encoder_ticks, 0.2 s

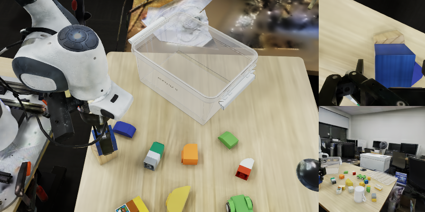R joints 12 -9 -11 -170 -1 162 -28, 322 7 84, 0 0 -100, -51 86 0, 88. Camera 550 -412 817, -11 60 -79, 98 19 0
2180,1950,1922,115,2033,3895,1734,88

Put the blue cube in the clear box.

2180,1948,1922,116,2032,3892,1731,48
